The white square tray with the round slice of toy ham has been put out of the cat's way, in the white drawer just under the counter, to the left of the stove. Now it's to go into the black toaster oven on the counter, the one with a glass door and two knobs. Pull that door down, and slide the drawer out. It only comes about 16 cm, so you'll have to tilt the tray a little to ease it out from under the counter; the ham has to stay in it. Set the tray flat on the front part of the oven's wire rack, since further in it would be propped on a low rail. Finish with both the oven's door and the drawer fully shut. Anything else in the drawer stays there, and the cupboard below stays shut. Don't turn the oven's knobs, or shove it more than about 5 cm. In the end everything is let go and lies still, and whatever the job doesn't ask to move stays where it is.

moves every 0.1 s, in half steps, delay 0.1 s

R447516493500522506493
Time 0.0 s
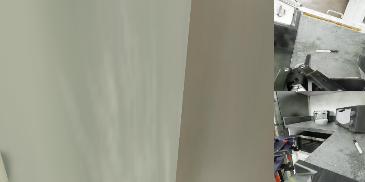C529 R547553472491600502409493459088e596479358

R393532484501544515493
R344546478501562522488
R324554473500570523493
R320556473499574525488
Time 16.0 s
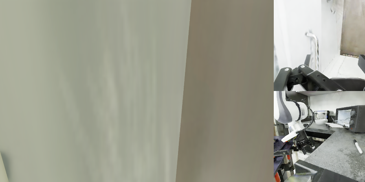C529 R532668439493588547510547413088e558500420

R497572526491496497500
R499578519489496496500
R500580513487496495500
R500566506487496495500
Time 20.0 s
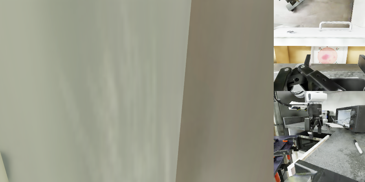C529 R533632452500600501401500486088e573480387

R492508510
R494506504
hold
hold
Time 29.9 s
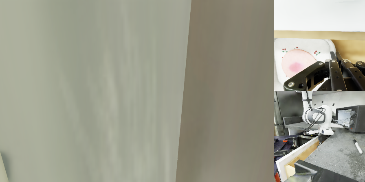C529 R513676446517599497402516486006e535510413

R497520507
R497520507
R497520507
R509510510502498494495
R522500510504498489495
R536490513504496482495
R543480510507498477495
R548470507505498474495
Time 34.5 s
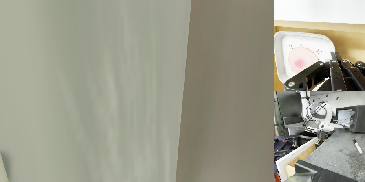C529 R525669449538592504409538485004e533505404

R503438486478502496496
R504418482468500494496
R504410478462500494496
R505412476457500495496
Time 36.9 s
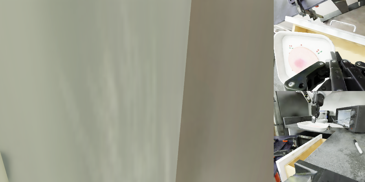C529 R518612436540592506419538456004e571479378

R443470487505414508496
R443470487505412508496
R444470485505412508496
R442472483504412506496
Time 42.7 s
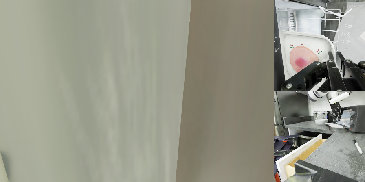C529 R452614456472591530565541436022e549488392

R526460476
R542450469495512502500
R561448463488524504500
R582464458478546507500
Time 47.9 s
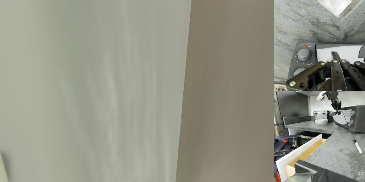C529 R469599463465590528430495428000e565481385

R433474565
R443484556
R450490548
R464494534
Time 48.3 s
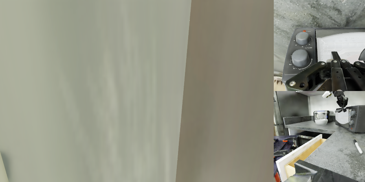C529 R461596470465589529430495429000e561483388

R476498523
R484498515
R490498509
R491498507
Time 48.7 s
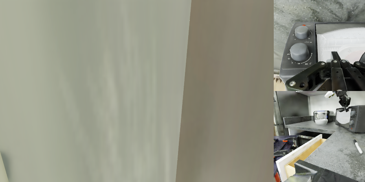C529 R460596472465589529430495429000e559483389

R491498507
R491498507
R491498507
R491498507
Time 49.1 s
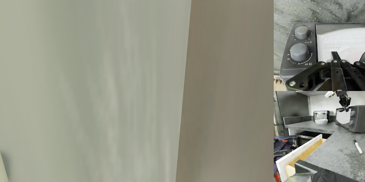C529 R460596472466590527430495429000e559484389

R491498507
R491498507
R491498507
R518492481
R545488455
R577498426500504500500
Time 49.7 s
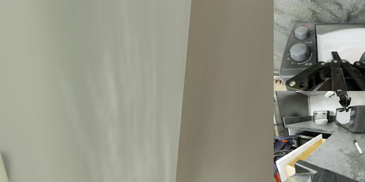C529 R461596471466590527430495429000e561483388

R608506399497508497500
R634528381491518495500
R649548374486528493500
R658564373483536489500
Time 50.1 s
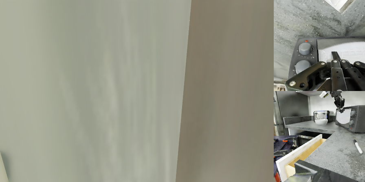C529 R476602459472593524424494435000e567480383

R662572375481538489500
R660574374479540488500
R658574373480540486500
R658574373480540486500
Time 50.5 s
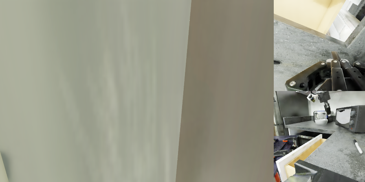C529 R495614444482597518413493451000e574478378

R658574375480540484500
R659574378480540484500
R656574379480540484500
R647576386481538487500
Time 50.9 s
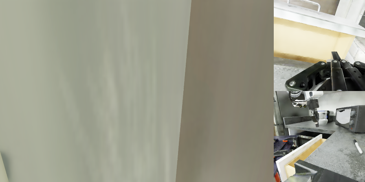C529 R513625431492599510406496466000e577478375

R631576395481536482500
R596552420489528494500
R573558436494522498500e534508575
R560570443496518499500e488514589
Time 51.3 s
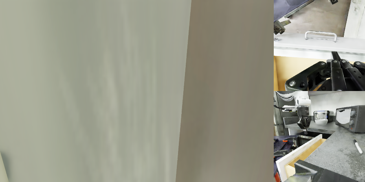C529 R527634422500600502402501479000e577478377

R546594445497514501500e402526579
R539620442499510502500e344546598
R534640438496508500500e290572599
R527642446494506498500
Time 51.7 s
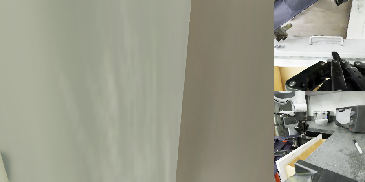C529 R532647418499600503401499484000e564484388

R517634459494504498500
R509628469e299630557
R506624472
R504620472
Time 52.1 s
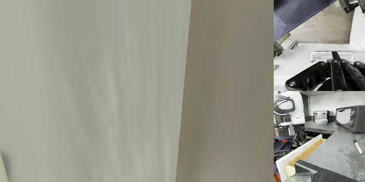C529 R533664417500600503401500484000e539498397

R503586482
R501552492
R497522501499504502500
R492500505500506504500
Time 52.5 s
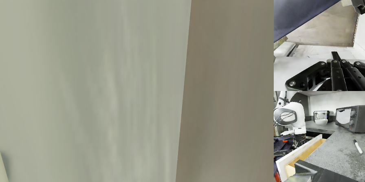C529 R534674418502600503402503482000e527509401

R490492509500508506500
R490488515500508506500e521488518
R488488532502508507500
R486488544506506507500
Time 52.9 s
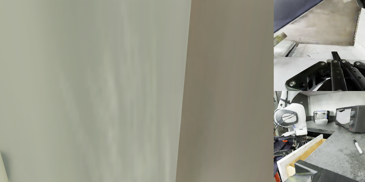C529 R533674421501600504401502484000e527511402

R484490565511504506500
R482490583517502506500
R480490599521500508500
R478490611525500507500
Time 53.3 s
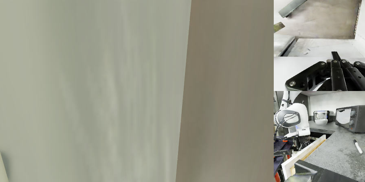C529 R531675433500599511401502485000e526513404

R476490615527500508500
R476490617527500508500e480530503
R479490603525498507500e486526508
R481490591521498508500
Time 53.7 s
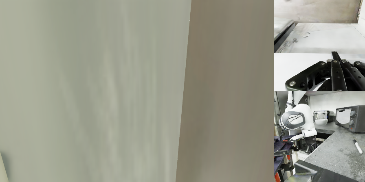C529 R528675450499597523401503485000e524516405

R484490567514498507500
R486490548508498507500
R490490537504500506500
R494488534504500506500
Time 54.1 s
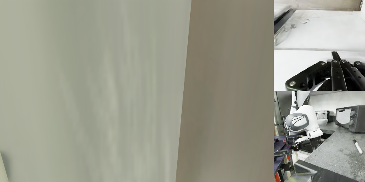C529 R527675458498596528401502485000e523519406

R494488534502500505500
R494488534
R495488524
R496488518
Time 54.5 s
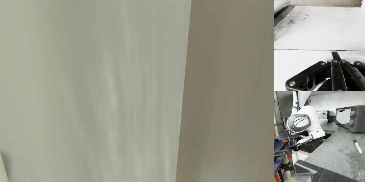C529 R526675460498596528401502485000e524519408

R496486518
R496486518
R496486518
R496486518
R496486518
R496486518
R501474492
R505464463
R509444441500500504514
R511428419499500504506
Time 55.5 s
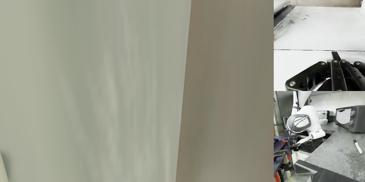C529 R526675460497596529401502485002e524518406

R512394415494500504530
R512366421488502504522
R514342433484502503540
R516330433480502501540
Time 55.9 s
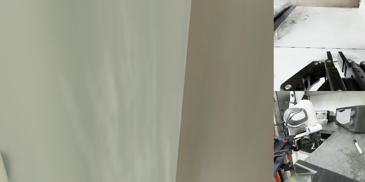C529 R527660456499596528401503485031e533504397

R514324428477500504540
R510328416474500505540
R506378410476498508540
R503430407478498509535e667430460
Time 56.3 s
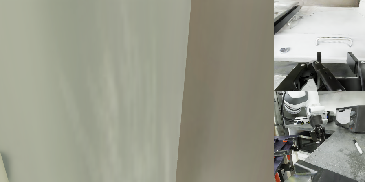C529 R528640458501597525401505485062e551487390

R501472411479500509526
R500496421485500507518
R503506435488498504509
R504506444490498503500
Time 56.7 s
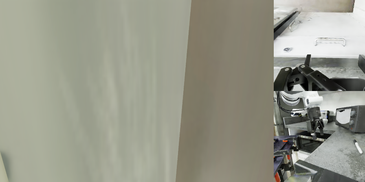C529 R528635453499598521401502485088e564481387

R502506448490500503500
R502502456492500504500
R497500469494502504500
R496496483496502505500
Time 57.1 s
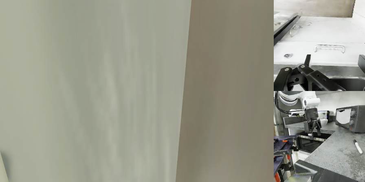C529 R529636447499598517401501484088e566481386

R498496495
R499498502
R502500507
R504502508
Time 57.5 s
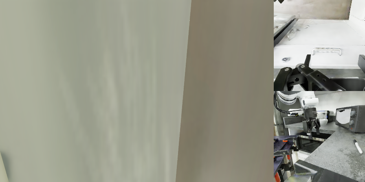C529 R528636446497599516401499484088e569480386

R504502508
R502502507
R500502504
R499502504
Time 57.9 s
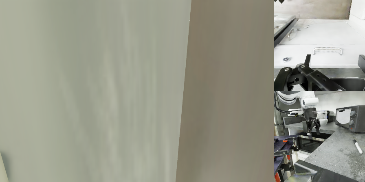C529 R528636446497599516401499485088e569480387

R499502504
R500502504
R500502504
R502502505
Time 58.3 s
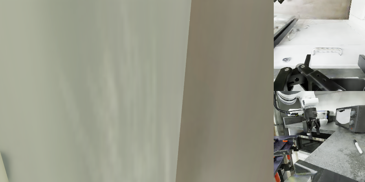C529 R528636446497599516401499485088e569480386

R502502505
R500502506
R498500506
R499500504
hold
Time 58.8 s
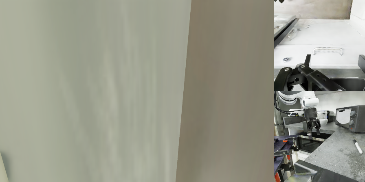C529 R528636446498599516401500485088e568480386

hold
hold
hold
hold
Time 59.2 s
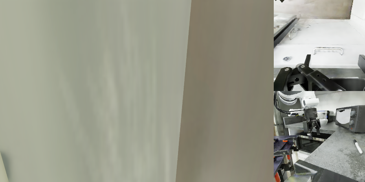C529 R528636446498599516401500485088e568481386

hold
hold
hold
hold
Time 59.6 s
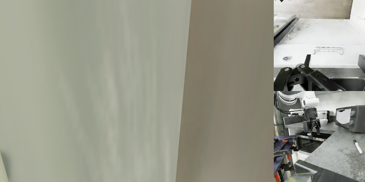C529 R528636447497599517401500484088e568481386

hold
hold
hold
hold
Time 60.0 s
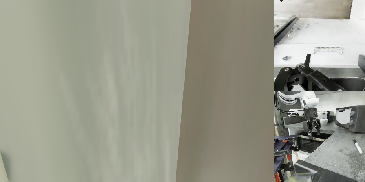C529 R528636447497599517401500485088e568481386

hold
hold
hold
hold
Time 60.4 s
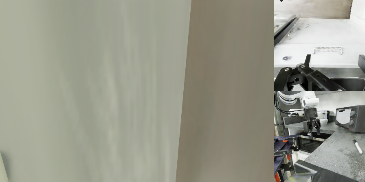C529 R528636447497599517401500485088e568481386

done
